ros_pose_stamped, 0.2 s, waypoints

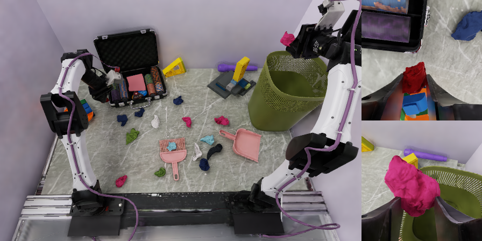R 446 -408 409, 91 20 -37, 21 -98 -1, 41. L 467 345 92, 12 -32 -94, -93 -36 0, 30. Camera -124 7 858, 52 -3 -86, -2 -100 2
right_pose: {position: {x: 0.4457, y: -0.4076, z: 0.4091}, orientation: {x: -0.824, y: -0.085, z: -0.557, w: 0.065}}
right_gripper: {position: 0.0414}
left_pose: {position: {x: 0.4672, y: 0.3449, z: 0.0921}, orientation: {x: 0.813, y: -0.555, z: 0.145, w: 0.099}}
left_gripper: {position: 0.0298}

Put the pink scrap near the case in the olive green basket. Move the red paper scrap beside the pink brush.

right_pose: {position: {x: 0.4351, y: -0.4374, z: 0.3291}, orientation: {x: -0.876, y: -0.037, z: -0.480, w: 0.027}}
right_gripper: {position: 0.0000}
left_pose: {position: {x: 0.3861, y: 0.2864, z: 0.1021}, orientation: {x: 0.737, y: -0.663, z: 0.060, w: 0.114}}
left_gripper: {position: 0.0000}
